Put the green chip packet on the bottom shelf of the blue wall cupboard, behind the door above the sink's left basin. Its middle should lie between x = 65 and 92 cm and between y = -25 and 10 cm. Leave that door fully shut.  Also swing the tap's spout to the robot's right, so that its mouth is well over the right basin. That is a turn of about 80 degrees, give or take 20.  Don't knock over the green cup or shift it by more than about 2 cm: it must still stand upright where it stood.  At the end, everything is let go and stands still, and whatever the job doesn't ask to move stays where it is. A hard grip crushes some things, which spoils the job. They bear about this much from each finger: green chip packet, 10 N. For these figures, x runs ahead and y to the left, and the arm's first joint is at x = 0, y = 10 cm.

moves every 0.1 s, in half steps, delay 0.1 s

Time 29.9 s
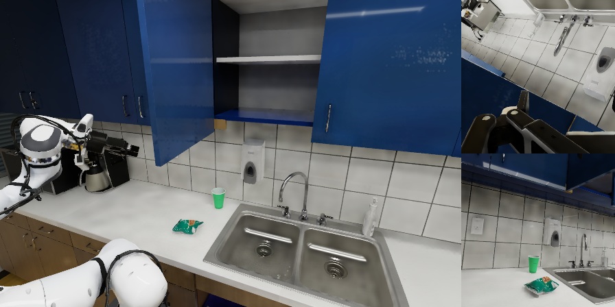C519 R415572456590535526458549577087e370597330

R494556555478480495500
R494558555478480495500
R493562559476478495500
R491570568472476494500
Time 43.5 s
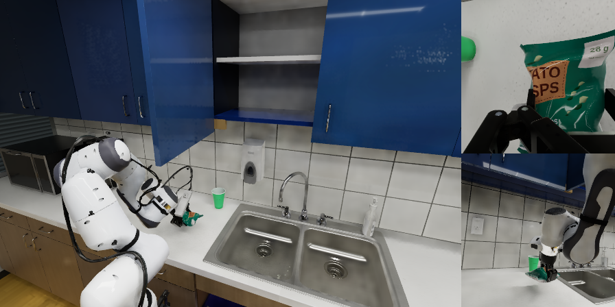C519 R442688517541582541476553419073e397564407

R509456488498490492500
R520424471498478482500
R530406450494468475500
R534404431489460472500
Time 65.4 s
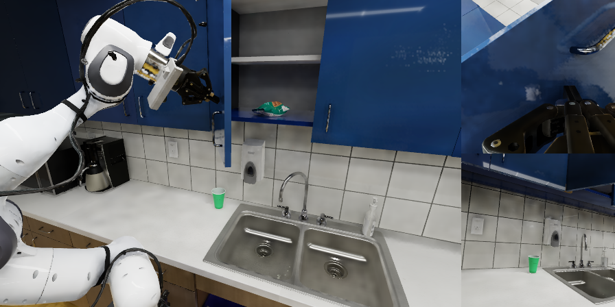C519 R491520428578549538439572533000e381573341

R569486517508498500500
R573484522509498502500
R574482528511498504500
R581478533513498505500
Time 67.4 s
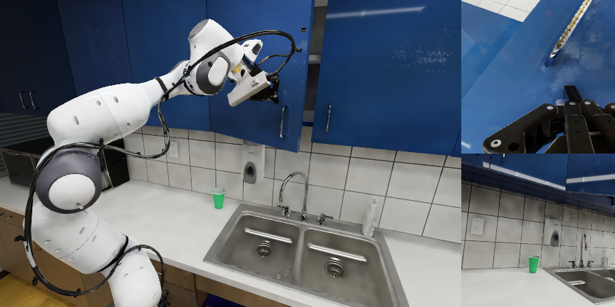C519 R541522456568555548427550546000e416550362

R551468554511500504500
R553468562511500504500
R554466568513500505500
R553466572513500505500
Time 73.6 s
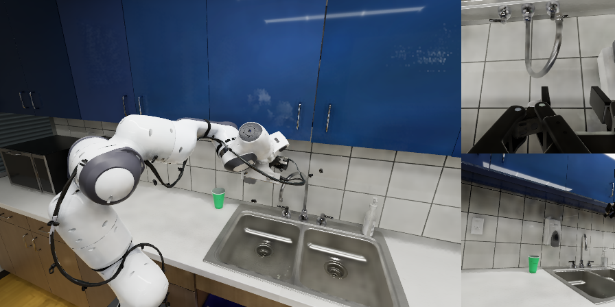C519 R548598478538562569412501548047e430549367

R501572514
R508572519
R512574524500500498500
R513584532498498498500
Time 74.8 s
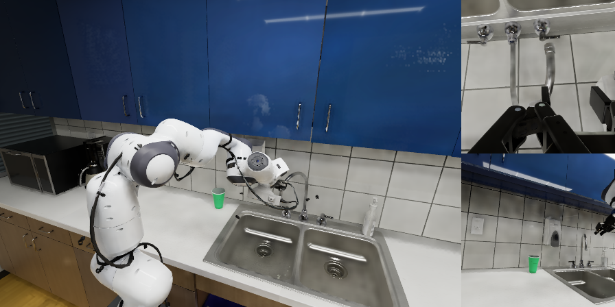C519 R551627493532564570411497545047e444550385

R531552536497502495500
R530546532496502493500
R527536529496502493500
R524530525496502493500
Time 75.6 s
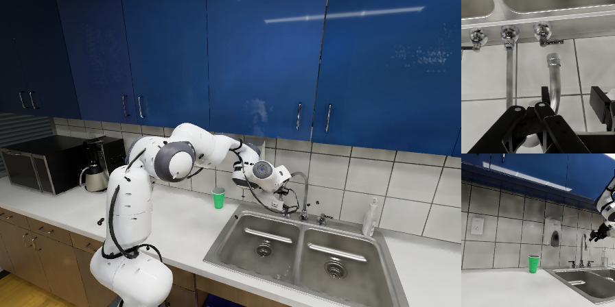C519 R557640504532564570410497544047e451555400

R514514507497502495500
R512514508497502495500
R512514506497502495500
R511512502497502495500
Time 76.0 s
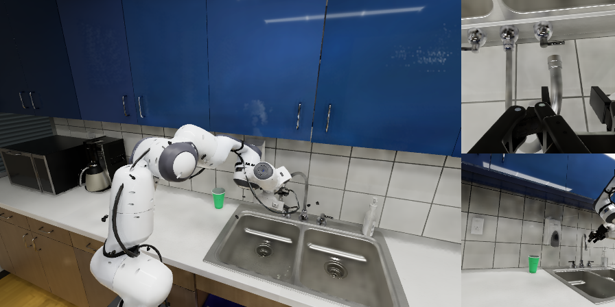C519 R558641506532564569411497544047e452557402

R509508496497502495500
R508504492497502495500
R506500490497502495500
R506500490497502495500
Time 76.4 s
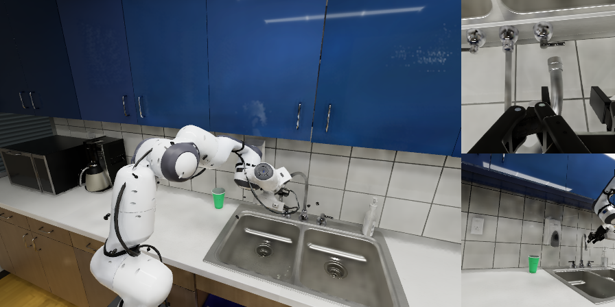C519 R558643507532564569411497545047e453557403

R506500490497502495500
R504500491
R501502494
R499502494
R495502497
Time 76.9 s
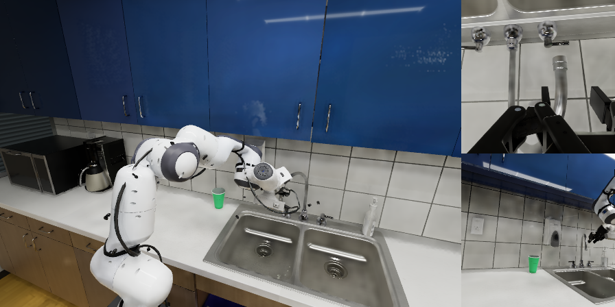C519 R560642506534564568411499545047e453557403

R495502497
R493502497
R495504497
R495502497
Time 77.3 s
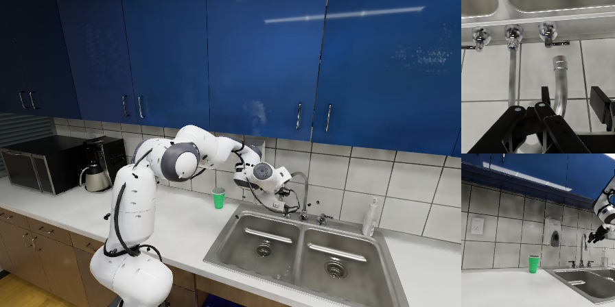C519 R559642506534564568411500545047e452557403

R497500497
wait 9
R508516519
R519534537
R529554557
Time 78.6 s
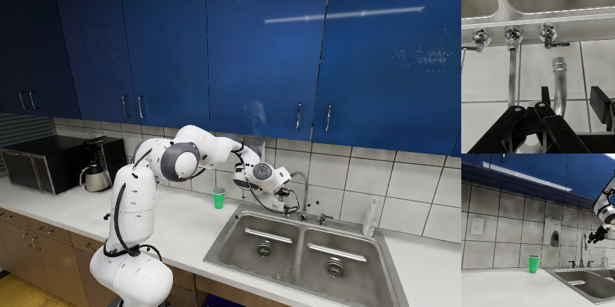C519 R559643506534565568411500545047e453558405

R540566575
R546566578
R548560575
R546546559503500497500
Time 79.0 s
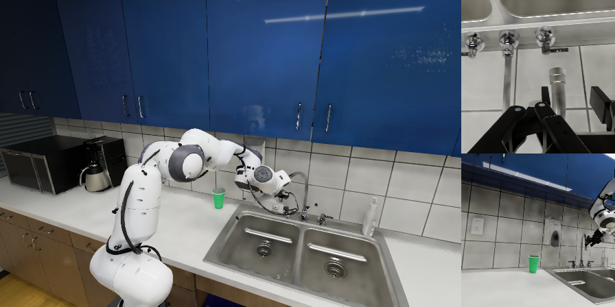C519 R560650513533566567411499545047e455562410

R542532548
R542518523506502499500
R543510507506502499500
R543506492506504499500
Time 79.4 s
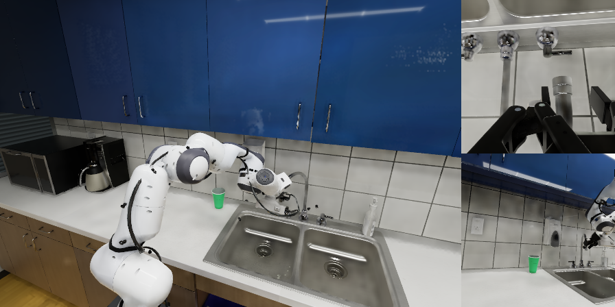C519 R564655517534566567411500545047e458566415

R544506486
R547506479
R548506477504502501500
R557506471504504501500
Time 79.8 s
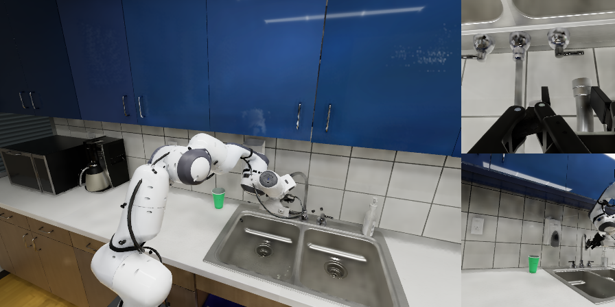C519 R568655512536565567412500547048e460566414

R572506457504508501500
R593506450504508499500
R609506447504510499500
R607504457503510497500
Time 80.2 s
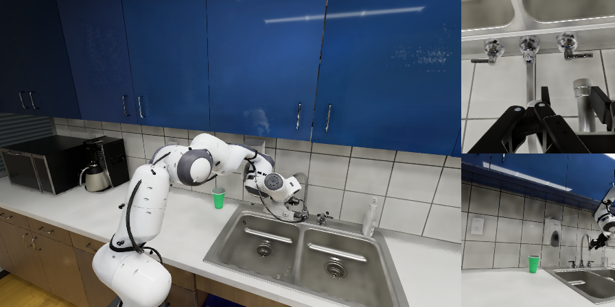C519 R573655505536565566413499548048e462565412

R615504472503508497500
R614504488503506497500
R603504503
R607506513504506499500
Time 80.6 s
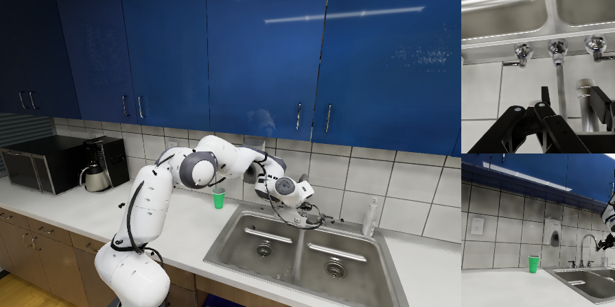C519 R587655493541565564415501553047e466567411

R612506522504506501500
R602506532507504503500
R604506544507504503500
R606506552509504504500
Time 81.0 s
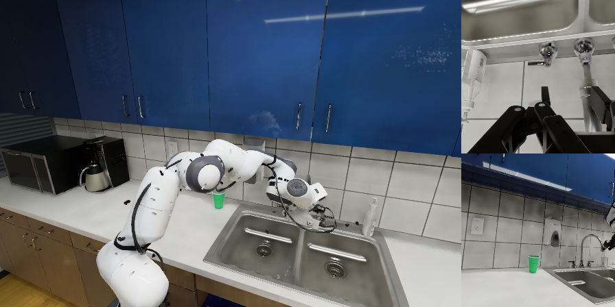C519 R599654489544566561417503556047e471571412

R597508556509504504500
R605514548505506503500
R613520536503506503500
R607520529503506503500
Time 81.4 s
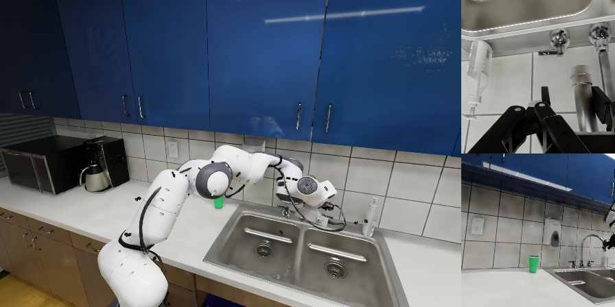C519 R610653494545564562419501558047e478579416

R605522529503506503500
R604522534503506503500
R594522536502506502500
R585522538
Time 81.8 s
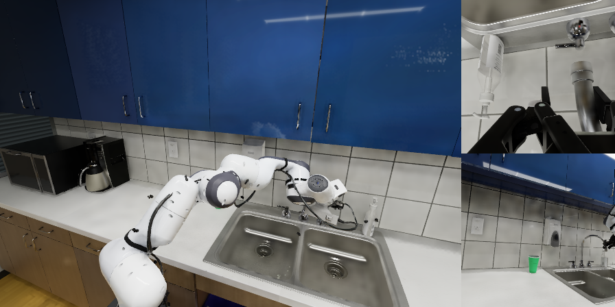C519 R622653496547565560421501561047e485589419

R565524532
R549524528
R530518516503500503522
R514510507503500503522
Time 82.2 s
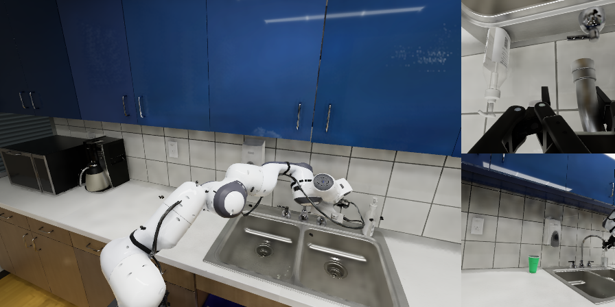C519 R630653499549564559422502563050e490599420

R492496494503500505519
R478486483503500505509
R453468466
R432454452
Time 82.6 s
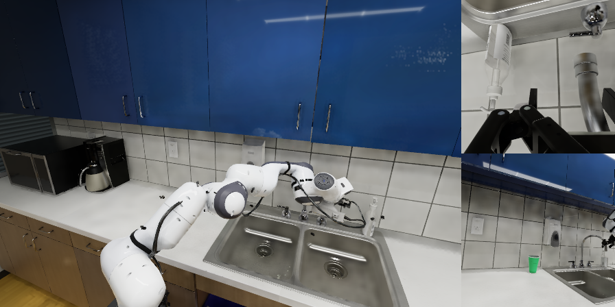C519 R630651498549563559422501563069e489598419

R415444441
R404440438501498506500
R420464453501498506500
R438490469501496506500
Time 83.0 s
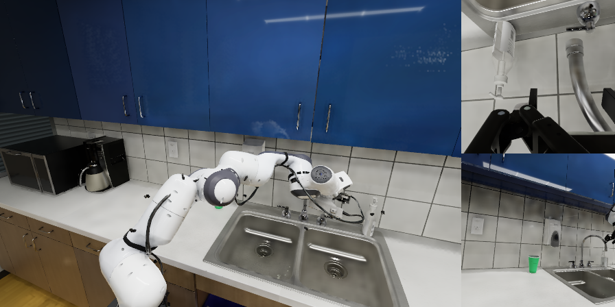C519 R622639490550563559423501563069e482583416

R459512483
R474522494e486488501
R484522500e493496506
R488518503
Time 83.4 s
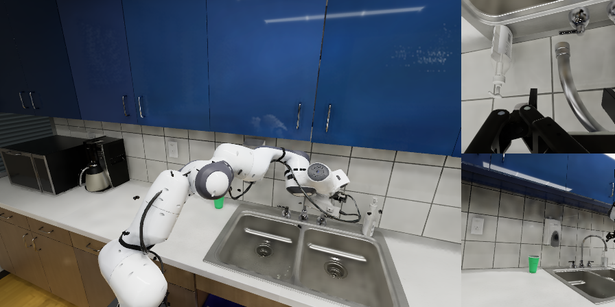C519 R618638488548564560422500563069e478577414

R495510503
hold
hold
hold
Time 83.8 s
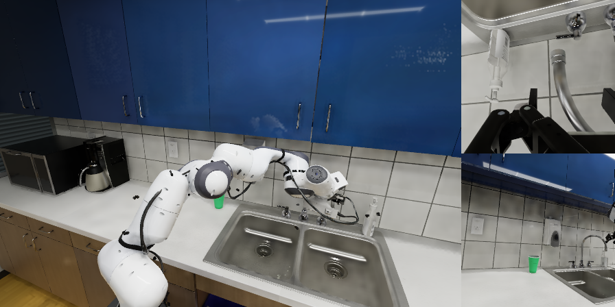C519 R617640488548564560422500563069e478577414

hold
hold
R499500504
hold
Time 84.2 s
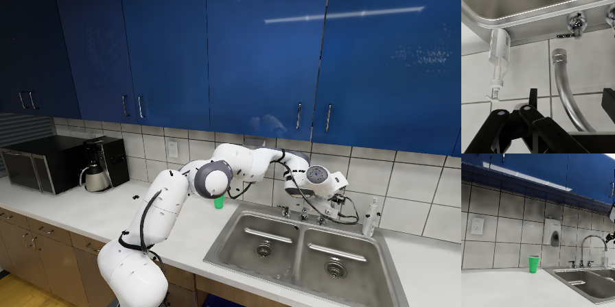C519 R617640488548564560422500563069e478577414

hold
hold
hold
hold
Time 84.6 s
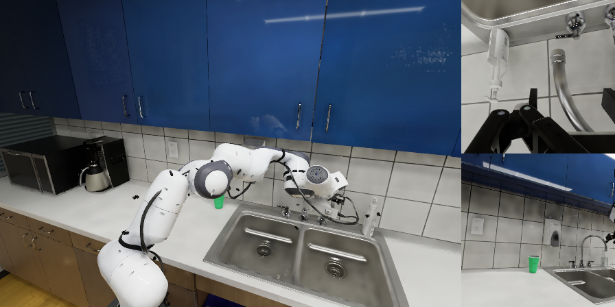C519 R617640488547564560422499562069e478577414

hold
hold
hold
hold
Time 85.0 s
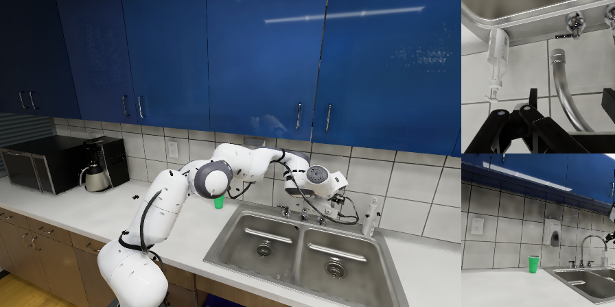C519 R617640488547564560422499562069e478577414

hold
hold
hold
hold
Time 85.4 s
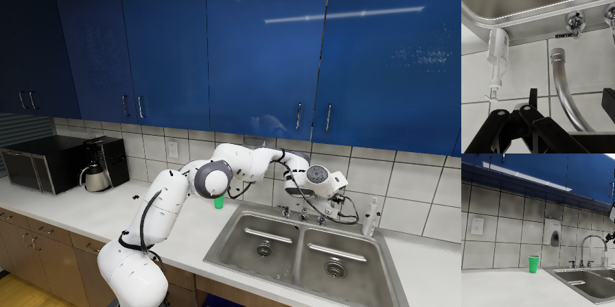C519 R617640488547564560422499562069e478577414

hold
hold
hold
hold
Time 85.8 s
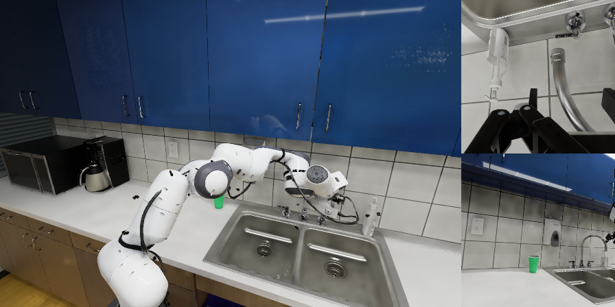C519 R617640488547564560422499562069e478577414

done
